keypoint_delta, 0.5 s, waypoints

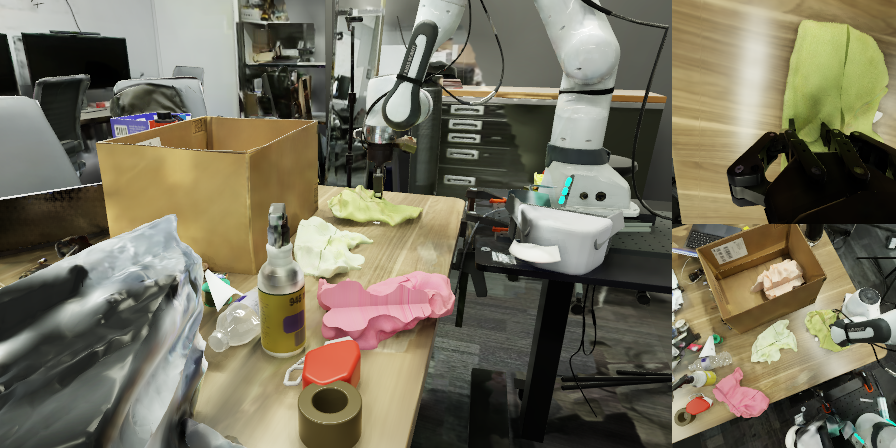R 126 415 1328, 0 100 -1, -15 -1 -99, 31. Camera 456, 0 35 94, 100 0 0

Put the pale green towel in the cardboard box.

R492435484507500552490501451
